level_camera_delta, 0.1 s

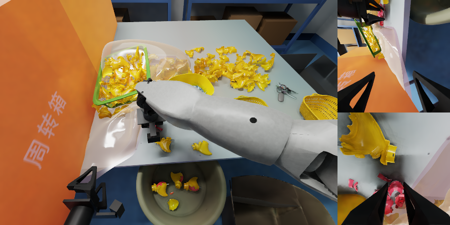R -64 502 285, -2 100 8, -99 -1 -16, 36. L -224 476 72, -1 38 92, 1 92 -38, 89. Camera 520, 1 82 57, 100 -1 0

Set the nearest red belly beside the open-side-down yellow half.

R517470488500502500464 L498502499
